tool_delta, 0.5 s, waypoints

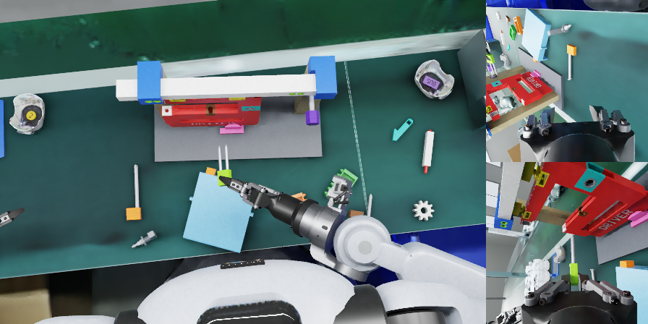R -35 1076 148, -80 42 43, 47 88 0, 12. L -442 1095 84, 66 56 49, -61 79 -7, 56. Camera 1273, 0 99 17, 100 0 0

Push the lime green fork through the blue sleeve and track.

R516351573548504524488 L500500500500500500501
